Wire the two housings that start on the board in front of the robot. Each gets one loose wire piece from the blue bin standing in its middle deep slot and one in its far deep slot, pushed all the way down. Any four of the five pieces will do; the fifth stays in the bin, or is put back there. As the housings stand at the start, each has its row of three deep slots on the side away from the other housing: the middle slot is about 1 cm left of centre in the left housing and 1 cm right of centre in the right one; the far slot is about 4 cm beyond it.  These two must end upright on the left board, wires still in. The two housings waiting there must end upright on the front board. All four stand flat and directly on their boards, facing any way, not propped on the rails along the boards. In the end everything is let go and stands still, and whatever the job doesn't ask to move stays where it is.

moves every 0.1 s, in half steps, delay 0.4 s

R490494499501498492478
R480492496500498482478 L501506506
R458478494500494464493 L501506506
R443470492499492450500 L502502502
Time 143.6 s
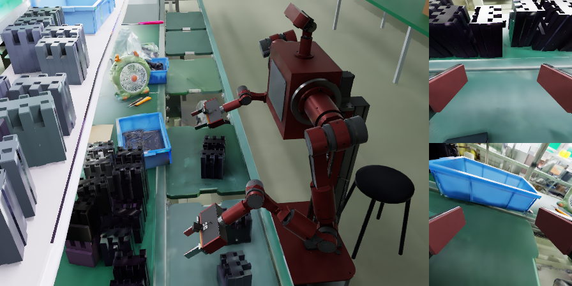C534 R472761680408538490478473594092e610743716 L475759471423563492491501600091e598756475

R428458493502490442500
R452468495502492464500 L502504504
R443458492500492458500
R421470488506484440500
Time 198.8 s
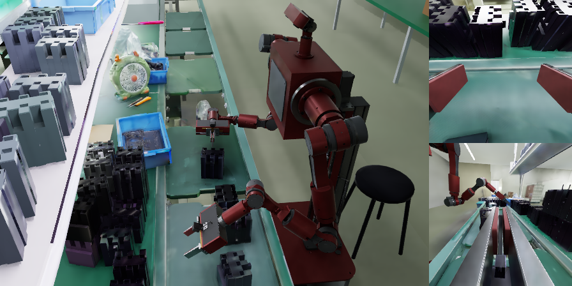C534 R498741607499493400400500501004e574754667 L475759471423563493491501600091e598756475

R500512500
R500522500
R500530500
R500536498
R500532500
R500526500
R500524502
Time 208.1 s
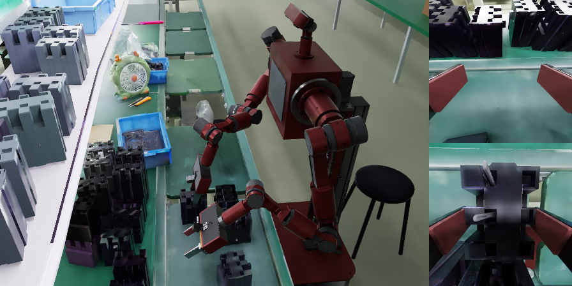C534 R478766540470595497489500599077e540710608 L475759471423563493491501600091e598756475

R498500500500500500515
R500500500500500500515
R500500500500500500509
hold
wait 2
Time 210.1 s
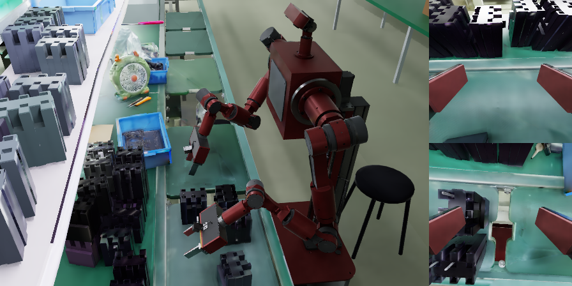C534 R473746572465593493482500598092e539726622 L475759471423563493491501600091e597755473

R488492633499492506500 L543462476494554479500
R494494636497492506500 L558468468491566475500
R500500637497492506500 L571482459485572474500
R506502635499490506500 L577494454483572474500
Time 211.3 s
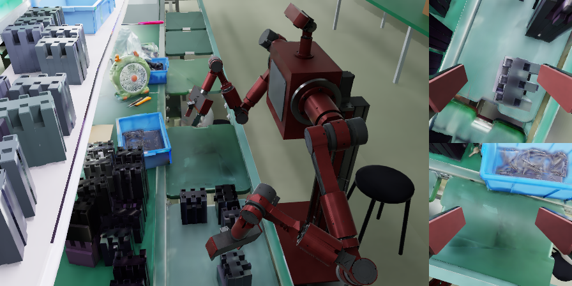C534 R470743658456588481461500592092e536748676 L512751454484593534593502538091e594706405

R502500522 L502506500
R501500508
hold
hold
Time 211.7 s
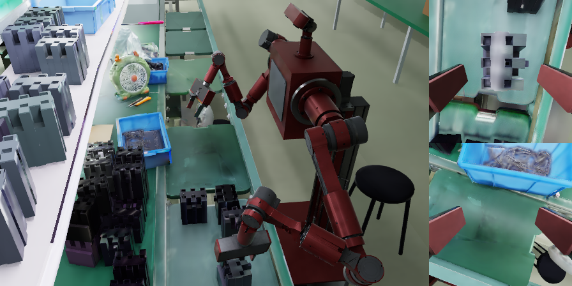C534 R471743674455586478457500590092e538749689 L518754451492595530597500525091e595703403

hold
L497510506
L497520512500502500500
L498528516
L498532520500502500500
L499532514
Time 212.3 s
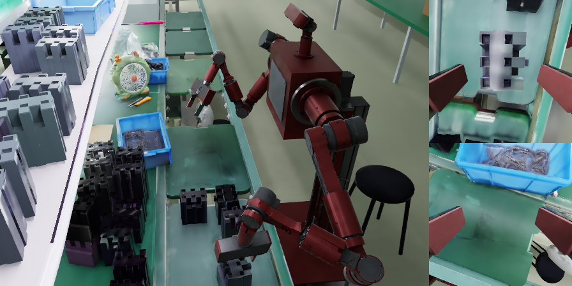C534 R471743675454586479457500590092e539749690 L518756451492595530597500525091e595703403

L497530506
L500524502
L500518500
L500510500500502500460
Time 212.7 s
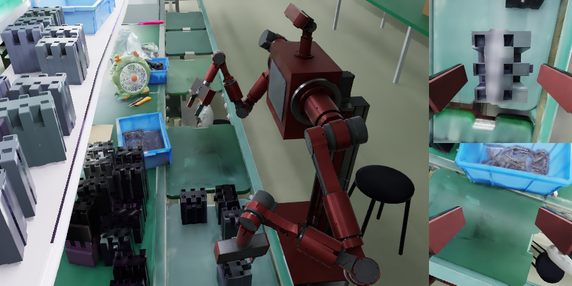C534 R471743675454586479457500590092e539749690 L518762454493595530597500523091e595706404

L500502500500502500460
L500500500500500500460
L500500500500500500460
L500500500500500500460
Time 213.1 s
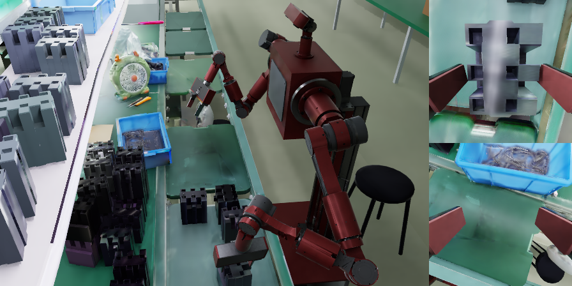C534 R471743675454586479457500590092e539749690 L517765454493595530597500523077e595708405

hold
hold
hold
hold
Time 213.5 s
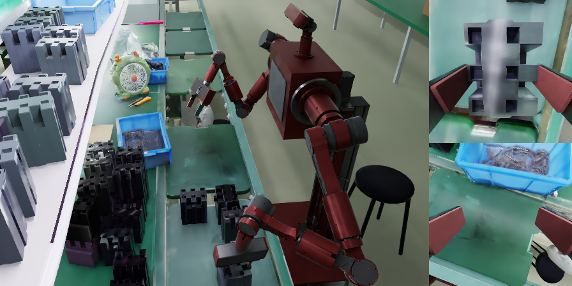C534 R471743675454586479457500590092e539749690 L517765454493595530597500523077e594708405

L500494500
L500488500
L491470509500496500490
L480454518500494500490
L458440536500490502490
L442432552500484502490
L433430567500484502490
L425426579500484502490
L429426587500490502490
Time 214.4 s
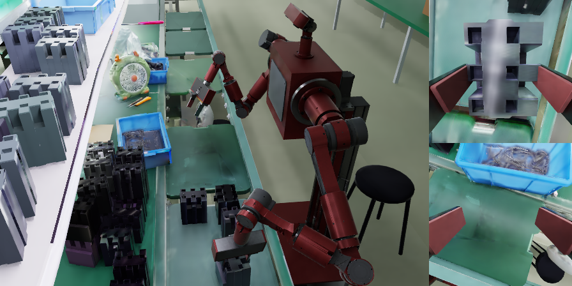C534 R471743675454586479457500590092e539749690 L514757459492595530596499528077e586707405

L436428594500496502490
L445432599502500502490
L449434603502506504490
L456444610500510502490
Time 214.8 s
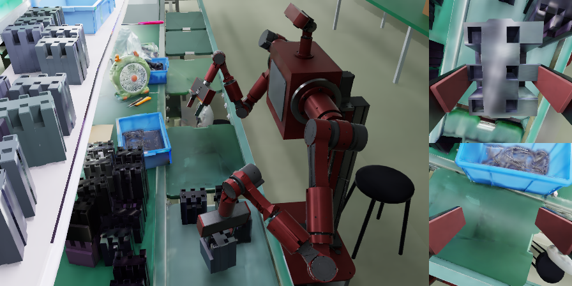C534 R471743675454586479457500590092e539749690 L500743474489595528592499540077e562706410

L458446614500510502490
L462456617500512502490
L465466621500514500490
L469474623502516500490
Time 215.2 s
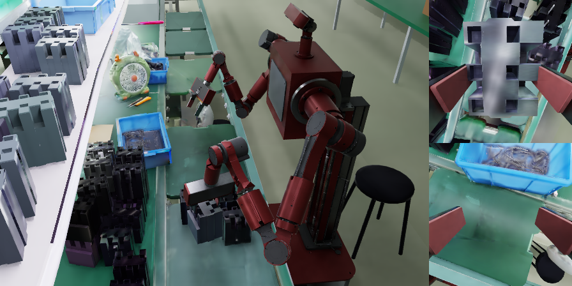C534 R471743675454586479457500590092e539749690 L490730496489595529593499538077e536705425

L469480625502516502490
L473488626500514500490
L473492628500514500490
L475500628500514502490
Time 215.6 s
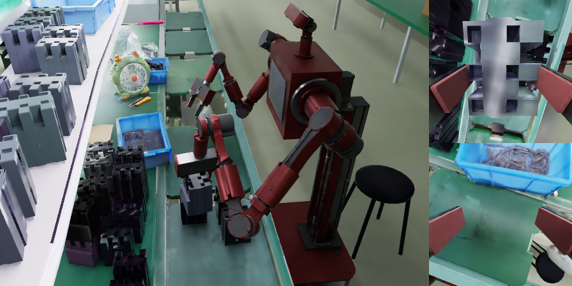C534 R471743675454586479457500590092e539749690 L482723521492595530596499529077e516702446

L475508626500514500490
L478524618500512500490e490516616
L480538617502508500490e502528617
L481560605502506500490
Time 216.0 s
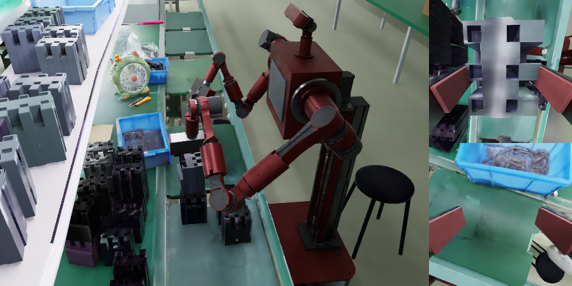C534 R471743675454586479457500590092e539749690 L476722548495595530598500519077e505700469

L482574599
L485588587e529542585
L488594581e539550589
L490596573
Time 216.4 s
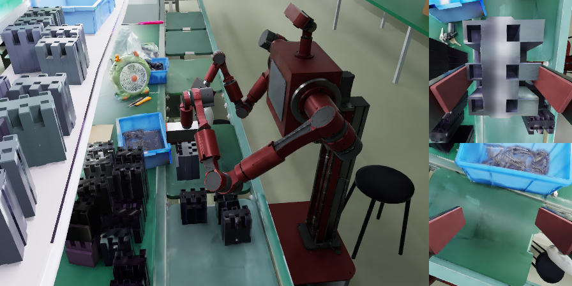C534 R471743675454586479457500590092e539749690 L471730572496595531599500512077e504704491

L489594567
L493576546e534530558
L497562530e537532552
L502542518
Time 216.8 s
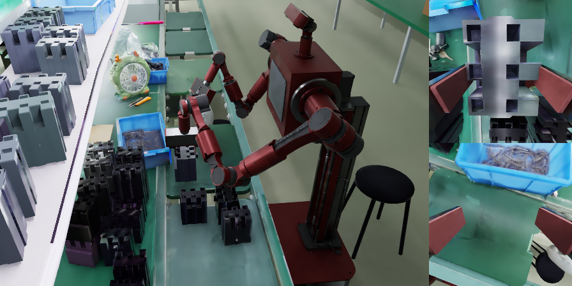C534 R471743675454586479457500590092e539749690 L467750589497595531599500511077e510711507

L504526504
L500514500
L500508500e518512522
Le516510522
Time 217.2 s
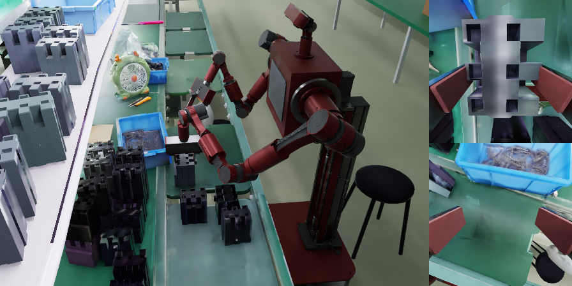C534 R471743675454586479457500590092e539749690 L466764597497595531599500512077e516716515

L502500504
hold
hold
hold
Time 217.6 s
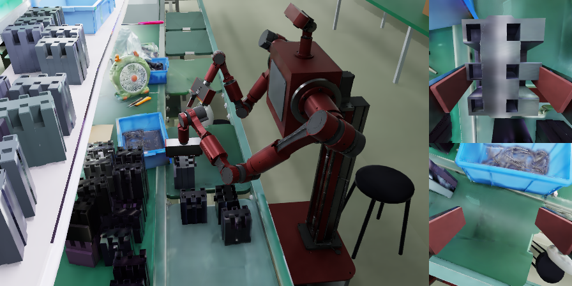C534 R471743675454586479457500590092e539749690 L466766596497595531599500511077e518718517

L500500500500500500516
L500500500500500500516
L500498500500500500509
hold
hold
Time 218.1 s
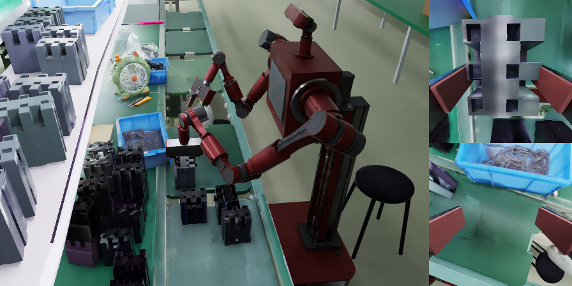C534 R471743675454586479457500590092e539749690 L466766597497595531599500511083e518718518

hold
L500492500
L500482500
L502464498500502500500
L505452494500504500500e499490514
L515450475498516500500e498498500
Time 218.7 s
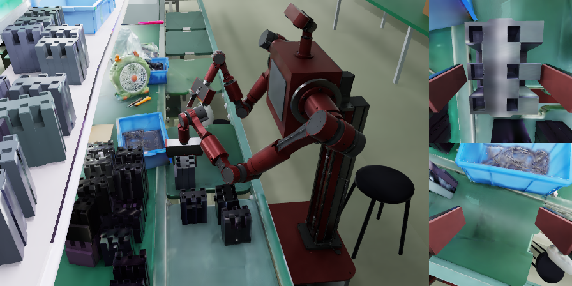C534 R471743675454586479457500590092e539749690 L466765597496595531599500511093e518718518

L526452459498526500500
L543466436498540502500
L555480413496552502500
L563490400494558501500
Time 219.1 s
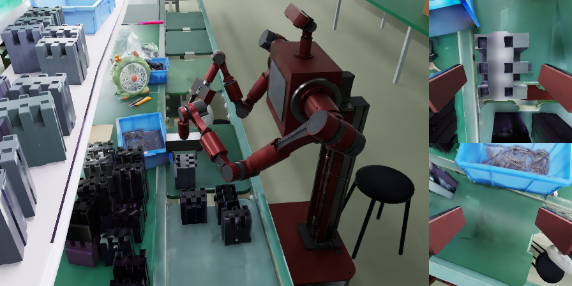C534 R471743675454586479457500590092e539749690 L468755596498595532600500505093e517717517

L565492394496562502500
L567494392496562502500e509524433
L567496392494560501500e514524439
L569500395494554499500
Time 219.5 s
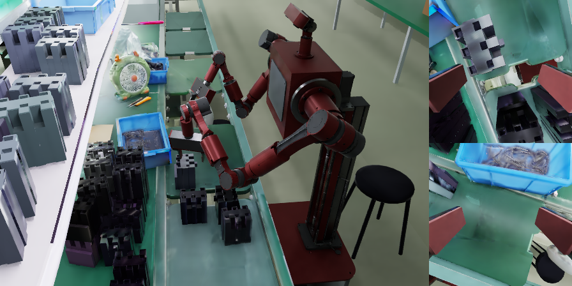C534 R471743675454586479457500590092e539749690 L479750579508596528595502468093e516719507

L569500397498550502500
L565506392498544502500
L567508394498540502500
L567508392498540502500e541530430
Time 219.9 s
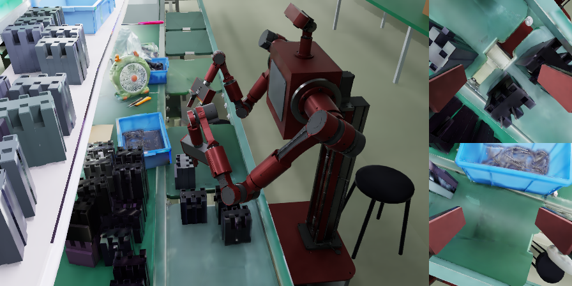C534 R471743675454586479457500590092e539749690 L493748556517597519571501429093e518723491

L567508392498538502500e547530433
L562512404498534502500
L555516413498530502500
L541518438498522502500
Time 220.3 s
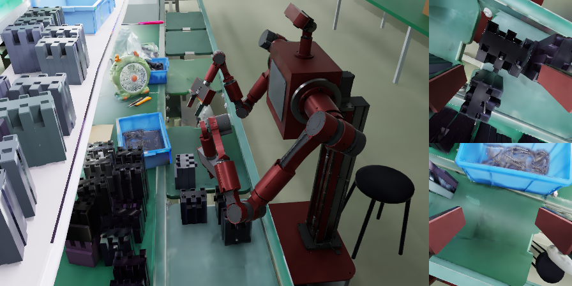C534 R471743675454586479457500590092e539749690 L508750533520597511544501410093e524728474

L527520457498514500500
L514516477500508500500e527518491
L505514490e521518506
L502508500
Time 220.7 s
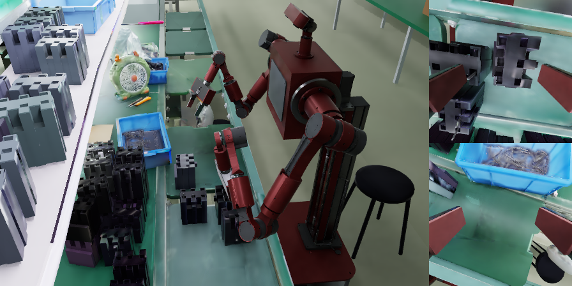C534 R471743675454586479457500590092e539749690 L519752515520598505523501403093e532732462

hold
hold
hold
L500510500
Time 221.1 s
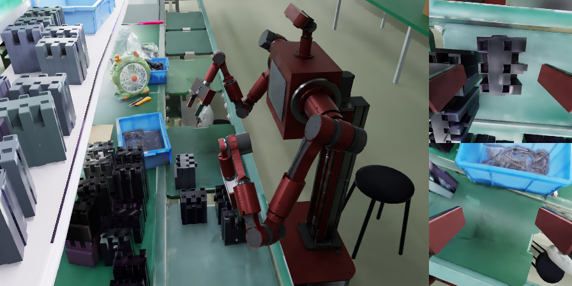C534 R471743675454586479457500590092e539749690 L521755512520598504519501402093e537734459

L500520502
L500528502500502500500
L498532502500504500500
L500530500e523518508
L500528500e525522513
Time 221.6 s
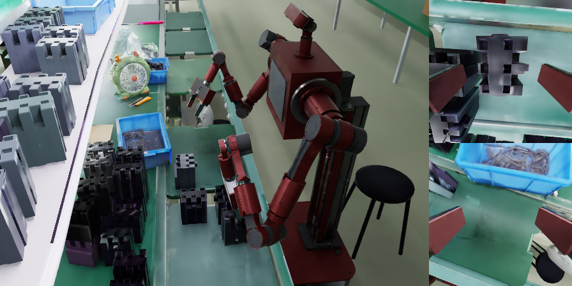C534 R471743675454586479457500590092e539749690 L521757513520598505519501402093e538735459

L502524500
L502516500
L500508500500500500460
L500502500500500500460
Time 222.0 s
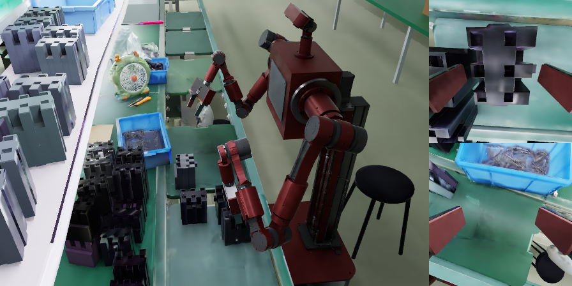C534 R471743675454586479457500590092e539749690 L521764512520598504517500401093e542737458

L500500500500500500460
L500500500500500500460
L500500500500500500460
hold
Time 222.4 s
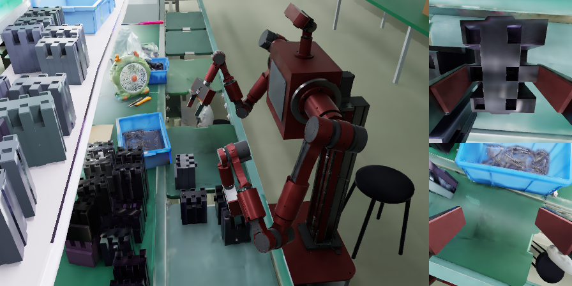C534 R471743675454586479457500590092e539749690 L520765513520598505518501402077e544739459

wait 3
L500494500
L500488500
L496468498500502500490
L495448493500504500490
L487422487500508500490e448470517
L482404482500512500490e431450507
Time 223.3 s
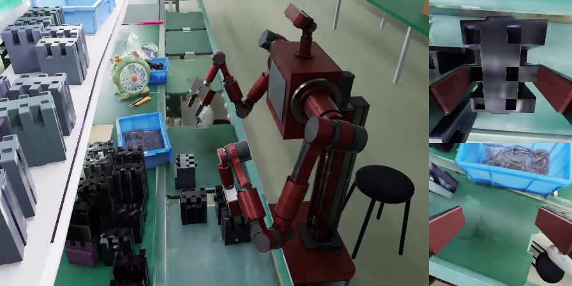C534 R471743675454586479457500590092e539749690 L521765513520598504517501402077e542738459

Re500500500 L487442489500508500490e451456487
L485436492500508502490
L479400490500510500490
L475394509500500502490e414402495
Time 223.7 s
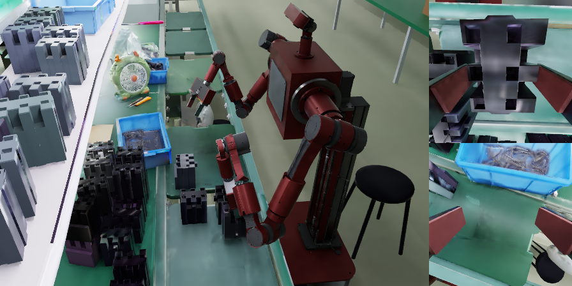C534 R471743675454586479457500590092e539749690 L519750510521598503512500401077e534732461

L481402532500492502490e418396498
L482422556500476502490
L486442579500460502490
L489468587500448500490
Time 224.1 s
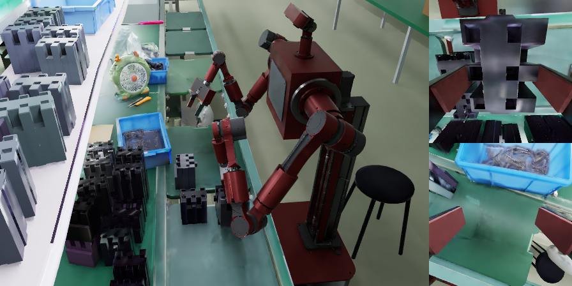C534 R471743675454586479457500590092e539749690 L515732510521598503509501400077e520719462

L492484592500440500490
L496494592500438500490
L496500592500438500490
L497504588500438502490
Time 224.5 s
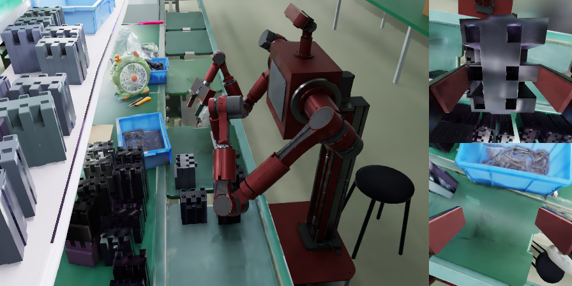C534 R471743675454586479457500590092e539749690 L513720525520598508537500407077e508706469

L497506588500436502490
L499510590502438500490e516532594
L498512592502438500490e527540607
L500520597500438500490
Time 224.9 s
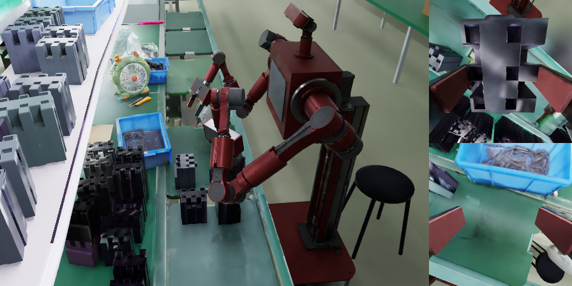C534 R471743675454586479457500590092e539749690 L512719544513598515577500436077e506707483

L500526597500440500490
L500542595500450500490e547542587
L500556595502458500490e561552589
L503574589502470498490
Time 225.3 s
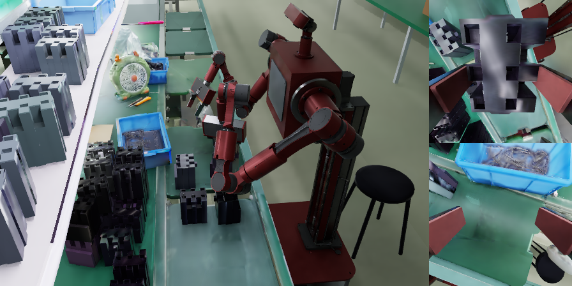C534 R471743675454586479457500590092e539749690 L511722564504598520598500481077e511713502

L501586583500482498490
L503592573500494500490e599568571
L507596569500502500490e606564567
L507592551500504498490
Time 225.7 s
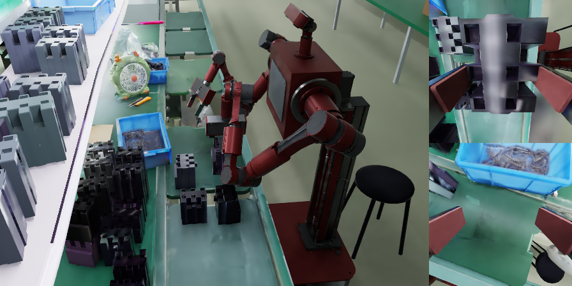C534 R471743675454586479457500590092e539749690 L510734584498598521599500513077e521721518

L504582541500506498490
L500562522e547524515
L501544510e545522517
L504528504
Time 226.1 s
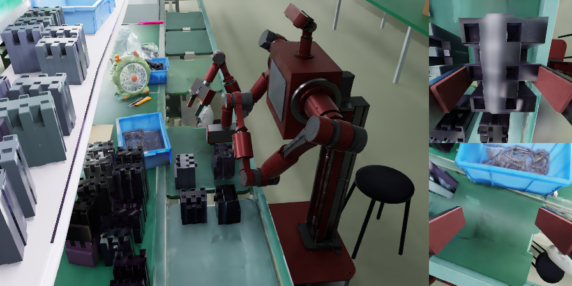C534 R471743675454586479457500590092e539749690 L511754598498598521599500513077e537731528

L502518502
L500510500e534510520
L500506500e541508528
L502504502
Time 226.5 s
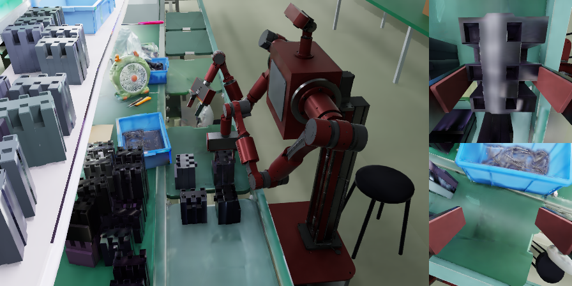C534 R471743675454586479457500590092e539749690 L511765601498598521599499512077e545736531

hold
hold
hold
L500500498500502500516
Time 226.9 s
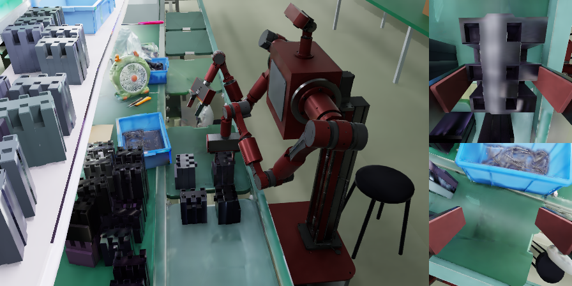C534 R471743675454586479457500590092e539749690 L510766602498598521599500512077e550737533

L500500498500500500516
L500500500500500500509
hold
hold
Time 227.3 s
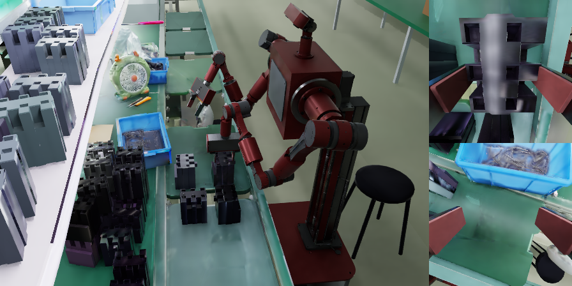C534 R471743675454586479457500590092e539749690 L510766602498598521599500511083e550737533

hold
L500492500
L500482500
L498466498e517490532
L496454498e518484542
L485446486
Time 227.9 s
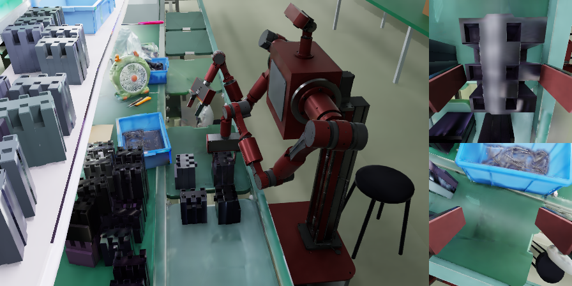C534 R471743675454586479457500590092e539749690 L511766602498598521599500511093e550736535

L471442473
L454450457
L440454443e466478500
L440466443e470480497
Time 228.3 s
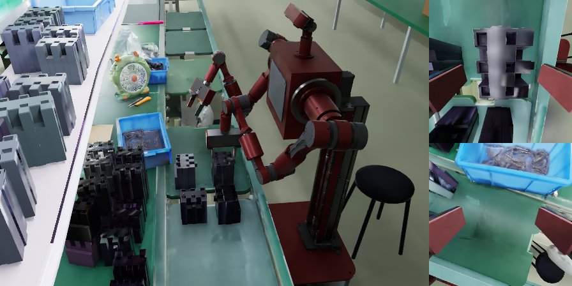C534 R471743675454586479457500590092e539749690 L509757600498598521599499511093e550734539

L445474450
L460480464
L474486475
L487494489
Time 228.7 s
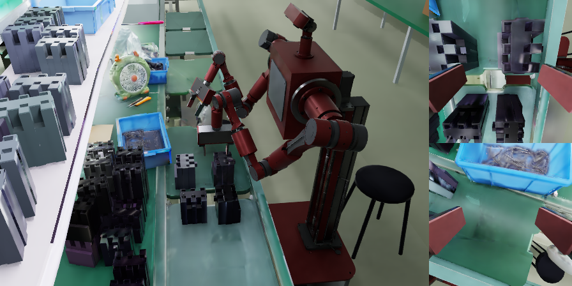C534 R471743675454586479457500590092e539749690 L498747589498598521599499511093e544730539

L496498498
hold
hold
hold
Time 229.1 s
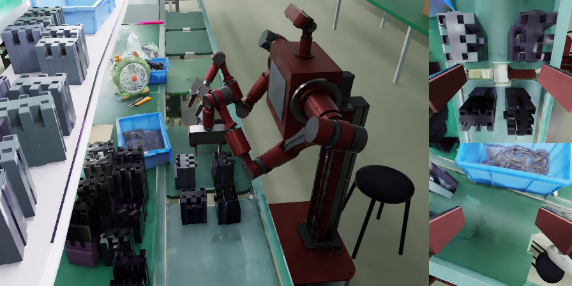C534 R471743675454586479457500590092e539749690 L492744584498598522599500511093e539727538

hold
hold
hold
hold
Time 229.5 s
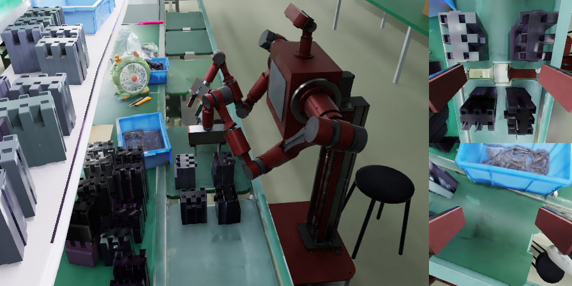C534 R471743675454586479457500590092e539749690 L492744584498598522599500511093e539727537

hold
hold
hold
hold
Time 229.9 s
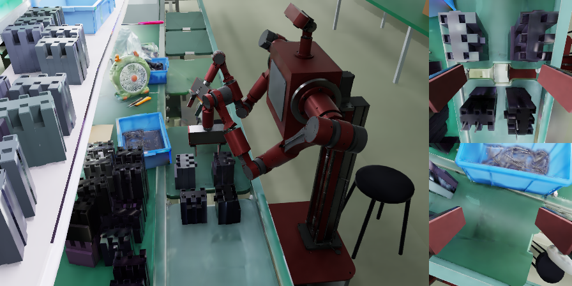C534 R471743675454586479457500590092e539749690 L492744584498598522599500511093e539727537

hold
hold
hold
hold
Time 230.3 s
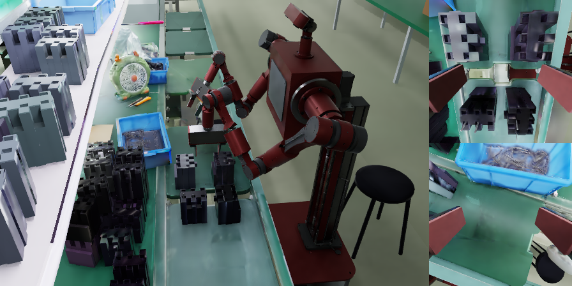C534 R471743675454586479457500590092e539749690 L492744584498598522599500511093e539727537

done
